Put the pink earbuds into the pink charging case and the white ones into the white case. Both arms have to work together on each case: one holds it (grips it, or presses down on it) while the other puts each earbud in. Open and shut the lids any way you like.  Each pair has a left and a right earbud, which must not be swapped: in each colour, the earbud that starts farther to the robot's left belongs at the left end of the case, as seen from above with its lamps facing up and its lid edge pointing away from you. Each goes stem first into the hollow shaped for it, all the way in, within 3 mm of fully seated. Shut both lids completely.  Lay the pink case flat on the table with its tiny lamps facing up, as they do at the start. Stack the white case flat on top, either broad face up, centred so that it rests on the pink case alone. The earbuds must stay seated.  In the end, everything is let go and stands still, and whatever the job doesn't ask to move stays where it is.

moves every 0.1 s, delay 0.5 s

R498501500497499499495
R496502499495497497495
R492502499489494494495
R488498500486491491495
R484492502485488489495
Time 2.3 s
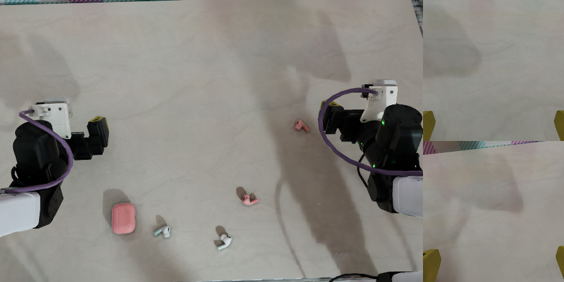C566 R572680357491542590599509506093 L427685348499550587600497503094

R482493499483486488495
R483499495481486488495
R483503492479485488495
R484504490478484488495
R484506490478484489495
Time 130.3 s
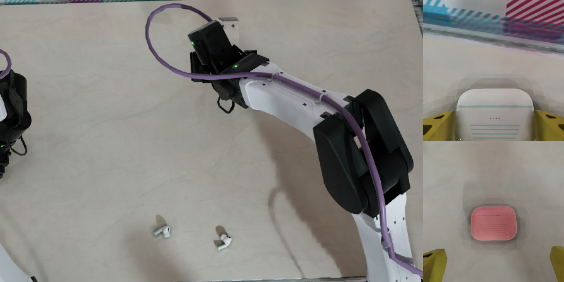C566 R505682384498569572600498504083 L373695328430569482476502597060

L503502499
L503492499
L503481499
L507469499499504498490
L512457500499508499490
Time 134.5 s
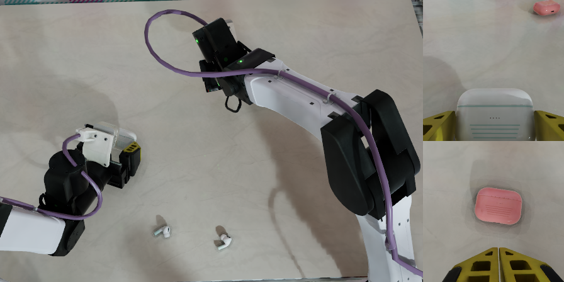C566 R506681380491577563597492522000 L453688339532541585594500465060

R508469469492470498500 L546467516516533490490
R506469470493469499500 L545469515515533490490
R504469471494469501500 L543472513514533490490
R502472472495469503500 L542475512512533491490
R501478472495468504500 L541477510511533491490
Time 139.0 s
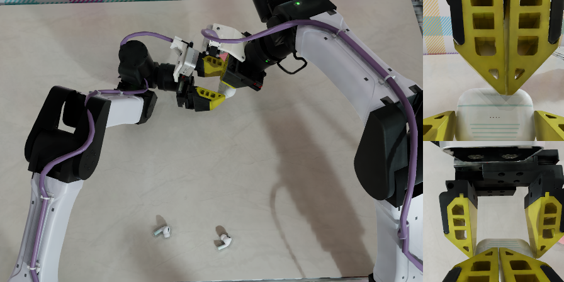C566 R504670364442581506516504599000 L506676363599499483483499401060

R516501504502503496500 L499492501503499498490
R517500504502503495500 L499492501504499498490
R517500504503503495500 L500493500503499499490
R518500504502503495500 L500495500
R519500505502504495500 L500495501
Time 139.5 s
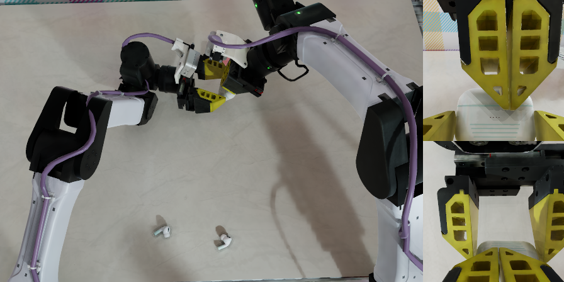C566 R504673364437578505515506599000 L506678363599499483483496402060

R519499505502504495500 L499495501
R520498505502504495500 L498496501
R521497505502504494500 L498496501
R523495504502504494500 L498496500
R524493503502504494500 L498496500
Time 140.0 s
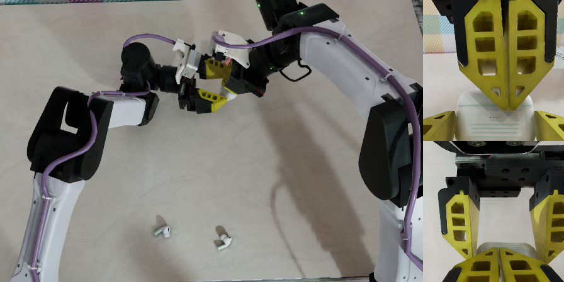C566 R505672364436577504514506599000 L507677363598499483483499402060

R527490501502504494500 L498496500
R529487500502504494500 L499495500
R535487497501503494500 L499495500
R539488495501503495500 L499497501
R535491488501500497538 L499500500
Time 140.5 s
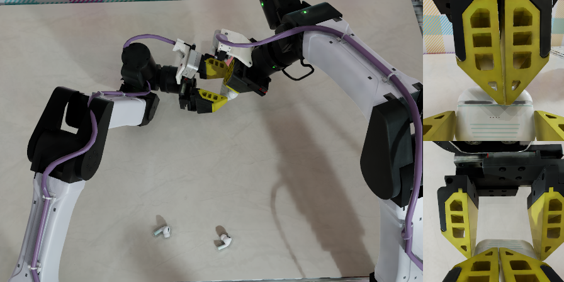C566 R506672365436577505514506599000 L507677363599499483483499401060

R525489481502496499538 L500505500
R516484470504488503523 L501510499497501501490
R511480461505483508500 L502510498496501501490
R507479466504485508500 L502510498496501501490
R502482464504484510500 L501510498497501501490
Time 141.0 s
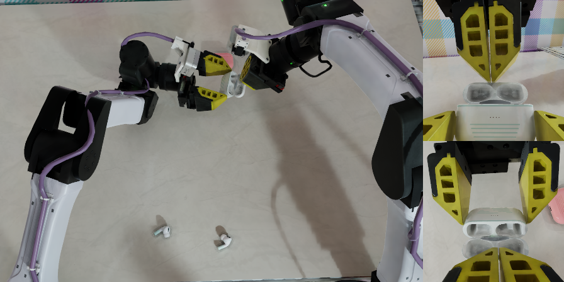C566 R516671365438578506517506598007 L507674363599498484484502401060

R495484460503483511500 L501510498497501501490
R494487460502484510500 L501509498497501501490
R488487460502484511500 L501509498497501501490
R483488459503484511500 L501509499
R481490457502484511500 L501509499
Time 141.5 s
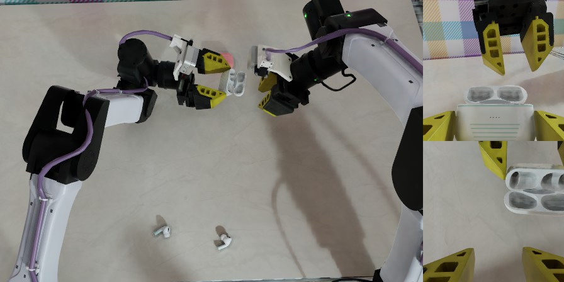C566 R523672355435576497504507600037 L506673363599498484484503401060

R474491457502484511500 L501508499
R470492460502485511500 L501503500
R469494461502486511500
R476491475504491510500 L500497501
R475491479505492510500 L500497501
